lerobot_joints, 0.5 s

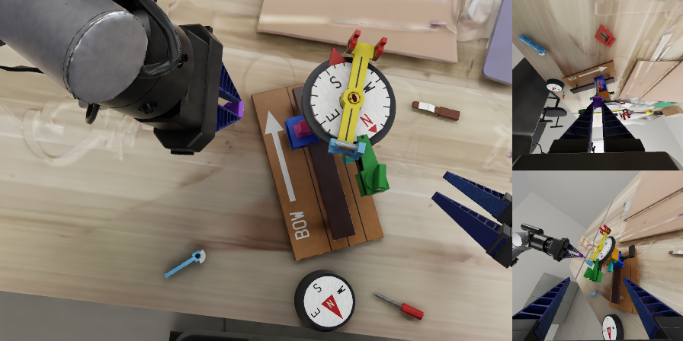R joints 21 -51 22 -127 -121 25 -133, 247 -64 191, 53 82 -20, 39 -45 -80, 102. L joints -61 94 -72 -121 112 42 -31, 306 186 195, 7 -47 -88, 100 2 7, 17. Camera 126 220 847, 17 -10 -98, 9 -99 12
{"right_j1.pos": 21.0, "right_j2.pos": -51.3, "right_j3.pos": 21.9, "right_j4.pos": -127.2, "right_j5.pos": -120.9, "right_j6.pos": 24.6, "right_j7.pos": -132.8, "right_grip.pos": 99, "left_j1.pos": -61.3, "left_j2.pos": 93.5, "left_j3.pos": -71.8, "left_j4.pos": -120.7, "left_j5.pos": 111.6, "left_j6.pos": 42.4, "left_j7.pos": -30.6, "left_grip.pos": 16}

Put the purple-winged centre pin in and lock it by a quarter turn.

{"right_j1.pos": 21.0, "right_j2.pos": -51.3, "right_j3.pos": 21.9, "right_j4.pos": -127.2, "right_j5.pos": -120.9, "right_j6.pos": 24.7, "right_j7.pos": -132.8, "right_grip.pos": 100, "left_j1.pos": -54.1, "left_j2.pos": 84.3, "left_j3.pos": -64.1, "left_j4.pos": -123.0, "left_j5.pos": 118.9, "left_j6.pos": 23.3, "left_j7.pos": -40.7, "left_grip.pos": 0}
